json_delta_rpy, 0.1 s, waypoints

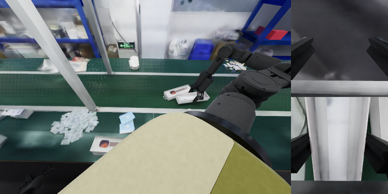R 231 -627 51, 8 13 -99, 83 -56 0, 67. L 588 402 -173, 72 0 -69, 2 -100 3, 78. Base. Head -42 49. Camera 101 -42 609, 49 -44 -75, -67 -74 0

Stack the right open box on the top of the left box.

{"right": {"position": {"x": 0.3, "y": 1.6, "z": 7.3}, "rotation": {"roll": -0.1, "pitch": -0.4, "yaw": -0.3}, "grip": 0.81}, "left": {"position": {"x": 0.0, "y": 0.8, "z": -0.1}, "rotation": {"roll": 0.2, "pitch": 0.0, "yaw": 0.0}}, "base": {"forward": 0.0, "left": 0.0, "turn_left": 0.1}, "head": {"pan": 0.4, "tilt": -0.1}}
